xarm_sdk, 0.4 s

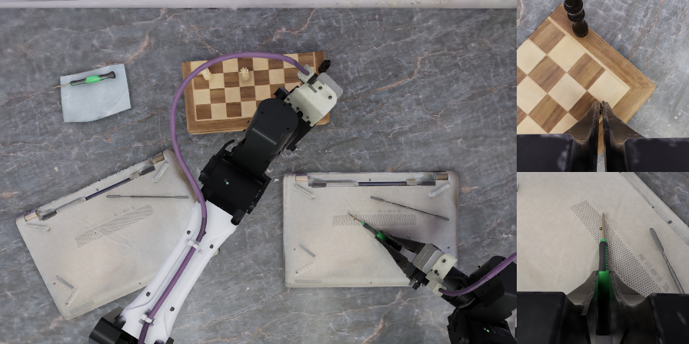R 305 -242 38, 54 76 -35, 82 -57 1, 11. L 554 -74 74, 59 -56 -58, -69 -73 1, 3. Camera 457 5 739, -3 0 -100, 0 -100 0
right.set_servo_cartesian([304.7, -241.6, 38.5, 178.5, -69.2, 56.3])
right.set_gripper_position(108)
left.set_servo_cartesian([553.5, -74.3, 73.7, 179.3, -54.8, -42.8])
left.set_gripper_position(25)

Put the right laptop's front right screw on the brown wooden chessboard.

right.set_servo_cartesian([303.6, -242.7, 36.5, 179.6, -68.7, 54.9])
right.set_gripper_position(0)
left.set_servo_cartesian([560.1, -67.3, 70.2, 180.3, -55.2, -40.2])
left.set_gripper_position(10)
